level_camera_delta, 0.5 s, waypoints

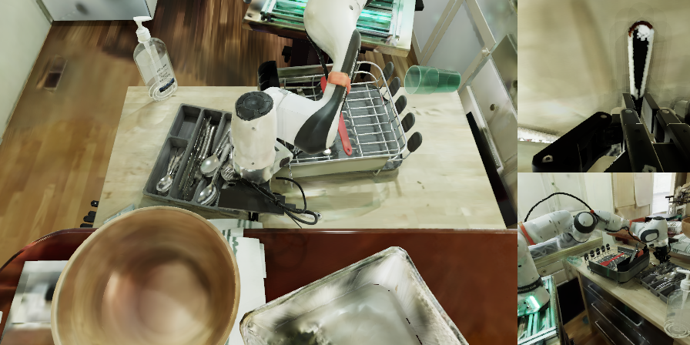R -18 796 301, -2 97 -25, -99 2 14, 12. Camera 818, -1 88 47, 100 1 0

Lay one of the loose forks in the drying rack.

R493427530514496498488
